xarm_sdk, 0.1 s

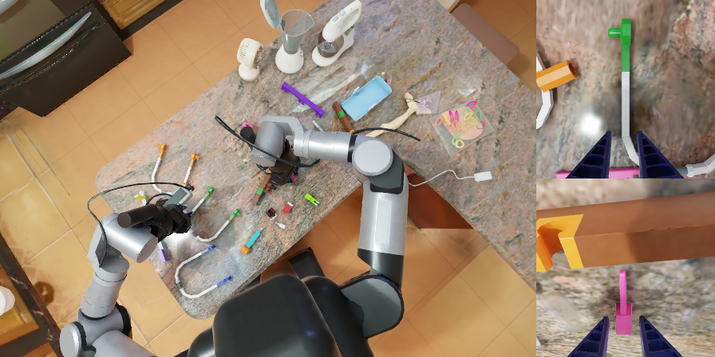R 336 -236 16, -25 -15 -96, 53 -85 0, 26. L 380 128 64, 16 -35 -92, -91 -42 0, 23. Camera 223 -84 960, 15 -7 -99, -43 -90 0
right.set_servo_cartesian([335.9, -236.0, 15.6, -179.7, 16.7, 32.3])
right.set_gripper_position(214)
left.set_servo_cartesian([379.6, 128.1, 63.9, 179.8, -22.6, -65.3])
left.set_gripper_position(193)

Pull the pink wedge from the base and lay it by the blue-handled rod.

right.set_servo_cartesian([335.5, -236.7, 13.7, -179.7, 16.7, 31.9])
right.set_gripper_position(0)
left.set_servo_cartesian([379.5, 128.0, 64.1, 179.8, -22.7, -65.3])
left.set_gripper_position(182)
